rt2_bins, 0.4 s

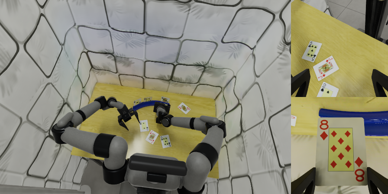R 494 -50 113, 74 -20 -64, 18 98 -10, 62. L 273 133 228, -54 -58 -61, -59 78 -22, 77. Camera -83 43 1210, 49 3 -87, 11 -99 3

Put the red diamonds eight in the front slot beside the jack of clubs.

0 130 128 125 128 128 128 96 128 128 128 128 128 128 33
